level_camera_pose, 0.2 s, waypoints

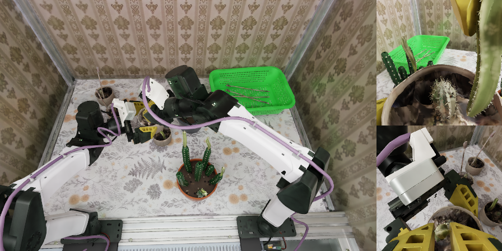R -112 512 376, -79 54 30, 32 -5 95, 12. L -118 585 398, 92 11 37, 37 1 -93, 82. Camera 840, 1 84 54, 100 -2 0
R472628344421554530532495595012 L470646350592511537537501407082

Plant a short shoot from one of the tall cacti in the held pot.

R471630343422555529531495595007 L470646349592510537537501407071
